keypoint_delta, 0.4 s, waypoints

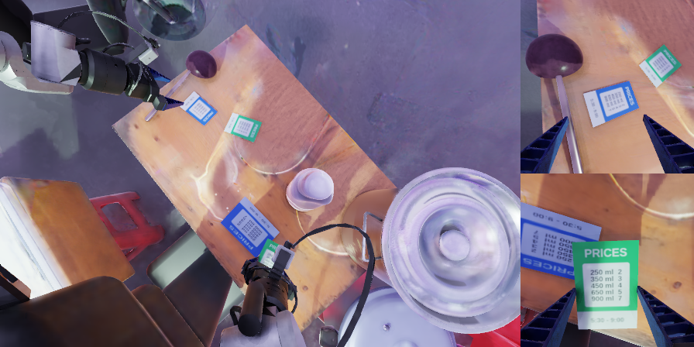R 33 675 -177, 11 97 23, 89 0 -46, 80. L -258 652 338, 60 77 21, 52 -17 -84, 97. Camera 761, 1 99 13, 100 -1 0

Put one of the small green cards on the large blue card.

R496495507504499498496499503 L500500500503499496498500504
